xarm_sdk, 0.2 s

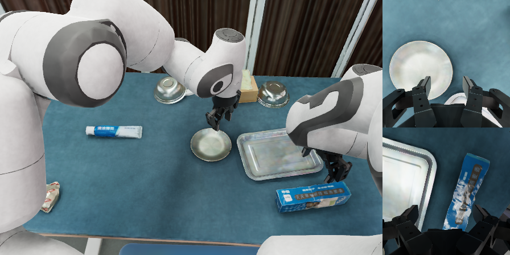R 336 -348 120, -1 1 -100, -89 -46 0, 85. L 522 -99 82, 3 -1 -100, 74 -67 3, 50. Camera -113 -39 819, 63 4 -77, 4 -100 -2
right.set_servo_cartesian([335.6, -348.2, 119.7, 179.8, 0.8, -62.6])
right.set_gripper_position(845)
left.set_servo_cartesian([522.4, -99.2, 81.8, 178.3, -0.8, 48.0])
left.set_gripper_position(502)

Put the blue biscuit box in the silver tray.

right.set_servo_cartesian([287.9, -332.4, 129.5, 179.9, -0.2, -78.8])
right.set_gripper_position(850)
left.set_servo_cartesian([522.6, -102.1, 80.7, 179.1, 0.2, 48.2])
left.set_gripper_position(500)
